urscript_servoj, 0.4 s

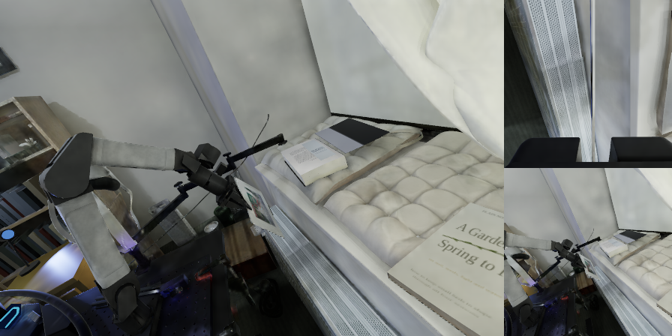R joints 43 103 64 -29 22 -52, 332 180 80, 51 -4 -86, 86 4 51, 2. Camera 400 -387 457, -1 91 -42, 90 -17 -39
servoj([0.7558, 1.8041, 1.1232, -0.5106, 0.3908, -0.9145])
rq_move(249)

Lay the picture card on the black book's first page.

servoj([0.7013, 1.5086, 0.9604, -0.3324, 0.3926, -0.7983])
rq_move(255)
